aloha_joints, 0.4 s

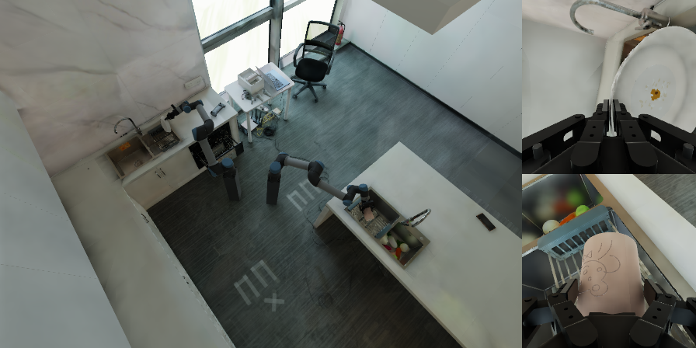R joints -295 -24 28 -131 -110 45, -377 -1179 497, -55 -37 -75, -31 92 -23, 75. L joints -145 -43 49 -69 -14 -40, 413 991 628, -65 73 -22, 29 -3 -96, 5. Camera -1284 -242 2874, 45 5 -89, 11 -99 0
[-2.533, -0.756, 0.861, -1.205, -0.251, -0.691, 0.06, -5.148, -0.416, 0.484, -2.291, -1.917, 0.782, 0.88]

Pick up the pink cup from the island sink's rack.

[-2.539, -0.765, 0.873, -1.210, -0.259, -0.696, 0.00, -5.148, -0.419, 0.485, -2.292, -1.917, 0.782, 0.41]
